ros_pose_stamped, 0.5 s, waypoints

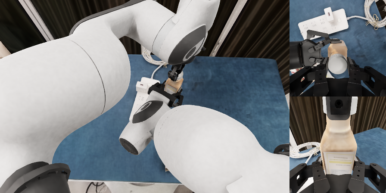R 531 -113 140, 79 -47 -40, -51 -86 0, 50. L 536 -115 246, 0 1 -100, 86 -50 0, 37. Camera 172 -4 855, 40 0 -91, 2 -100 1
right_pose: {position: {x: 0.5314, y: -0.1128, z: 0.1402}, orientation: {x: 0.806, y: -0.219, z: 0.530, w: 0.145}}
right_gripper: {position: 0.0499}
left_pose: {position: {x: 0.5360, y: -0.1152, z: 0.2456}, orientation: {x: -0.867, y: -0.498, z: -0.003, w: 0.002}}
left_gripper: {position: 0.0367}

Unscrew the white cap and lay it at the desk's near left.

right_pose: {position: {x: 0.5306, y: -0.1142, z: 0.1386}, orientation: {x: 0.807, y: -0.220, z: 0.529, w: 0.145}}
right_gripper: {position: 0.0098}
left_pose: {position: {x: 0.5346, y: -0.1174, z: 0.2611}, orientation: {x: -0.867, y: -0.499, z: -0.001, w: 0.001}}
left_gripper: {position: 0.0002}
